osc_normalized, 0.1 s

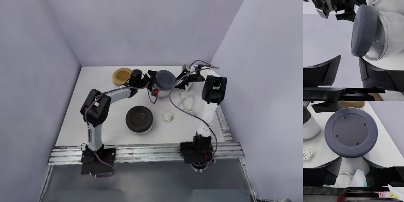R 461 -245 92, 18 95 -26, 98 -18 -1, 69. L 465 -78 170, 41 -86 -29, -14 25 -96, 65. Camera -135 6 857, 51 -5 -86, -8 -100 2

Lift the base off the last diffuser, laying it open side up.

[0.000, 0.000, -0.008, 0.000, 0.000, 0.000, -0.59, 0.000, -0.002, -0.007, 0.010, 0.008, -0.001, -0.51]
